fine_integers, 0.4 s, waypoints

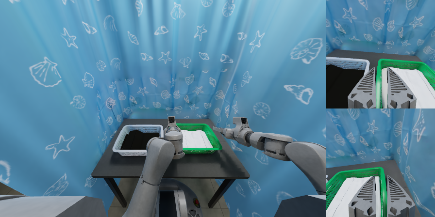R 395 -372 186, 84 7 -53, -1 -99 -14, 42. L 399 -39 187, 84 -6 -54, -1 -99 10, 43. Base. Camera -117 23 656, 86 0 -51, 0 -100 0
39479,-37174,18625,-26484,1224,-14490,4187,39931,-3908,18748,26752,627,14576,4300,0,0,0

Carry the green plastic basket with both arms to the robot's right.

done
